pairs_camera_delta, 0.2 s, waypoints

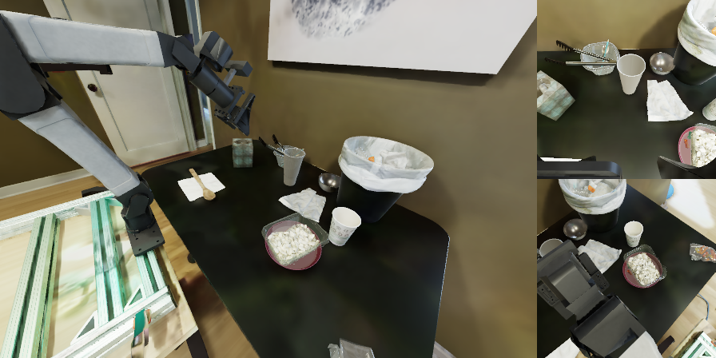R -95 -162 569, 53 31 79, 65 44 -61, 74. Camera 514, 6 -82 -56

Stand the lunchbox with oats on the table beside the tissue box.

position x=+13 y=+26 z=-22
